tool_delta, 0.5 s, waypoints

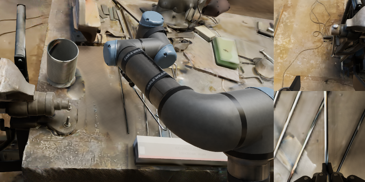R 174 834 801, 0 100 0, -86 0 -51, 6. L -437 499 292, -12 87 47, 98 2 21, 88. Camera 881, 17 73 67, 97 -23 0

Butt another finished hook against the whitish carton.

R499498494500500494494 L500500500500500500501
